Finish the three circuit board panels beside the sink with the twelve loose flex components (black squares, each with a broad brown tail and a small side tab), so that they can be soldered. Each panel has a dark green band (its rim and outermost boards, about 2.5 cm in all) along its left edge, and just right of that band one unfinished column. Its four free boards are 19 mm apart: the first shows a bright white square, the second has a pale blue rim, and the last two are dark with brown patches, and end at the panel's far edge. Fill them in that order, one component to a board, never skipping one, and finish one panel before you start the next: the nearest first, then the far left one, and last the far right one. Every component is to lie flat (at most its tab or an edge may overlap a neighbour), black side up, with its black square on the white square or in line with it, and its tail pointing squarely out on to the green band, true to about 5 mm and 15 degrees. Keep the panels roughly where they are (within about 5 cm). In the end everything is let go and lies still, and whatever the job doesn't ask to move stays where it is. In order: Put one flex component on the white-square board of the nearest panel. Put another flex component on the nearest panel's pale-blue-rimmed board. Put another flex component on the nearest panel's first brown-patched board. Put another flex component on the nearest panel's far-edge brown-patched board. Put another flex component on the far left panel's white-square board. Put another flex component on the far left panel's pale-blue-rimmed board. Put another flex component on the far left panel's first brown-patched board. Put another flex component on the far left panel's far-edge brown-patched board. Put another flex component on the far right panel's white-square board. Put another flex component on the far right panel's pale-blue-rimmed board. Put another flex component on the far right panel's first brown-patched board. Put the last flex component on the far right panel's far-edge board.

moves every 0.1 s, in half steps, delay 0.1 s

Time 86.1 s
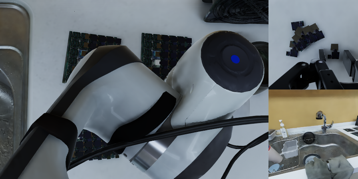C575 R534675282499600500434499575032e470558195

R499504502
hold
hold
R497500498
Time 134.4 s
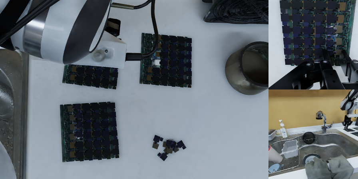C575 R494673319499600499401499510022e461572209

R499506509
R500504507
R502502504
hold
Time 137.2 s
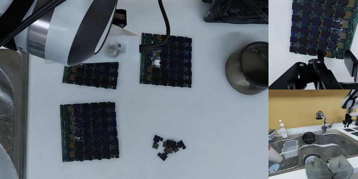C575 R497669318498600502400498490036e463569206

R554494404497448498500
R540494421498460496500
R537494418498460496500
R538496417498456496500
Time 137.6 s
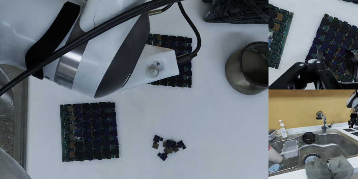C575 R505668307497600501405497469036e466563201

R532496429498462496500
R539496422499460494500
R544496419499456494500
R536496430499464494500
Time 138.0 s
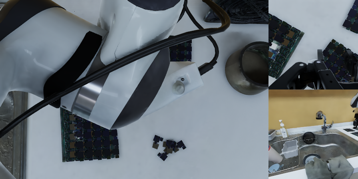C575 R511668298497600501413498450036e468558196

R539494425498462496500
R543494420499456494500
R534494433499464494500
R537494428499462494500
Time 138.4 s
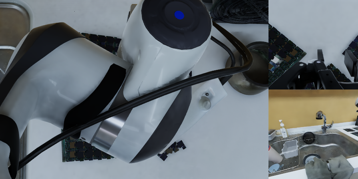C575 R518668288497600500424498435036e470554191

R536494430499462494500
R535494435501462496500
R532498439499464497500
R526500448498466496500
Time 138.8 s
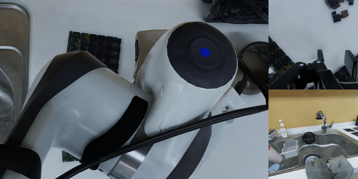C575 R523668280497600500437498422036e471551186

R521500456499470494500
R517500465499474494500
R513500470499478494500
R513502475499478494500
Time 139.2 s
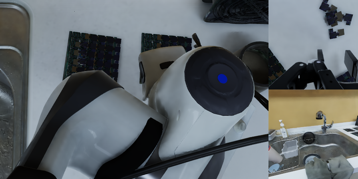C575 R526669275497600500448498415036e472549184

R511504476499474494500
R513506477498472496500
R513506477498470496500
R511504481499478494500
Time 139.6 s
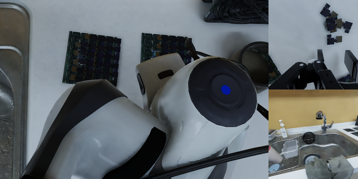C575 R527670273497600500459498409036e473549183

R509500487499486494500
R505498489499494494500
R504496491
R504494491
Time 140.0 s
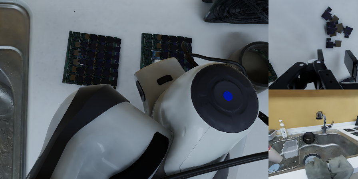C575 R528671272497600500463499407036e473549183

R504494491
R503496492
R502496494
hold
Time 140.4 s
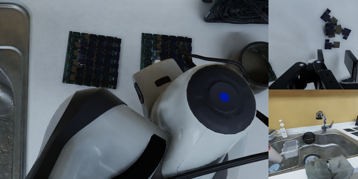C575 R528670271499600499465499406036e473548182

hold
hold
hold
hold
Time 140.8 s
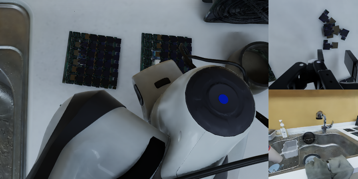C575 R528670271499600499464499407036e473548181

hold
hold
R518506495500484500500
R530510492500472500500
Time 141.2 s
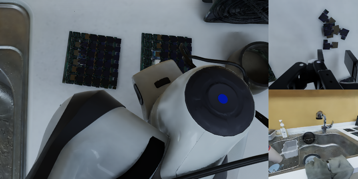C575 R529670271500600499465499406036e473548181

R531510490501470503500
R533512491501468503500
R531514494501466503500
R526516498499468502500
